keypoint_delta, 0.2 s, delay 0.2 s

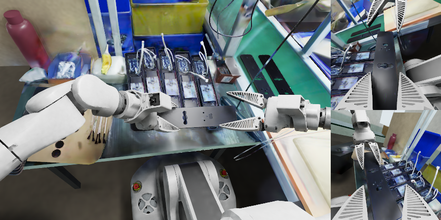R 240 518 365, -79 47 39, 25 -32 91, 102. L 71 562 354, 65 70 30, 10 32 -94, 70. Camera 706, 6 82 56, 100 -7 0

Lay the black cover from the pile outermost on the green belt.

R463477530552550458484536471 L543478525496486547505505470
